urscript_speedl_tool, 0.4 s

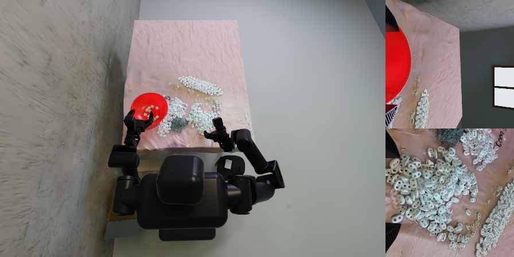R 141 1062 380, -24 77 59, 93 0 37, 86. L -273 924 451, 12 27 95, 99 1 -13, 94. Camera 1158, 2 94 34, 100 -2 0

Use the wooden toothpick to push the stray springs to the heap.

speedl(in_tool([-0.048, -0.118, 0.016, 0.00, -0.64, -0.01]), a=5) # right
rq_move(116) # right
speedl(in_tool([0.000, 0.000, 0.000, 0.00, 0.00, 0.00]), a=5) # left
rq_move(0) # left
